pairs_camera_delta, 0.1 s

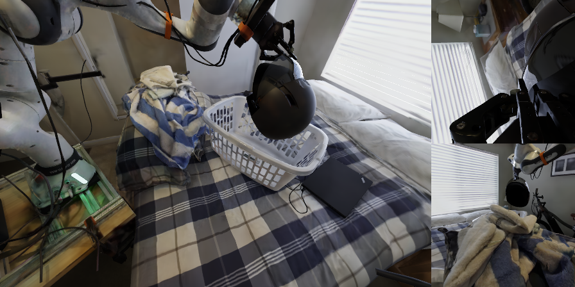R 244 -272 504, 77 60 19, -55 49 68, 8. Camera 732, 1 -72 -69

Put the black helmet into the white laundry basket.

position x=+28 y=-23 z=+27 rotation rx=+1.2 ry=-3.8 rz=-4.5 grip=-8
